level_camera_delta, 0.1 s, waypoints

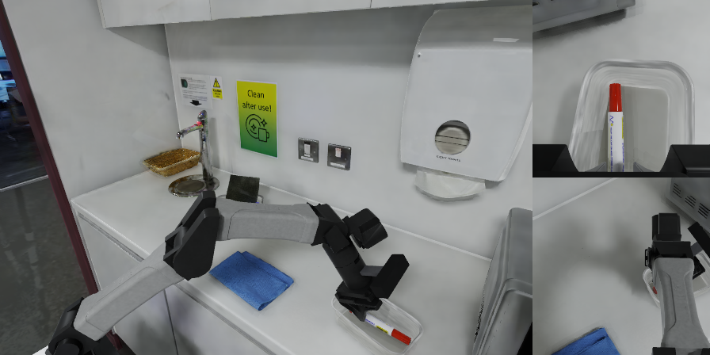R 202 564 499, 51 83 -24, -67 20 -71, 29. Camera 597, -1 42 91, 100 2 0

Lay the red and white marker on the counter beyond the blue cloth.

R505506502502497500502
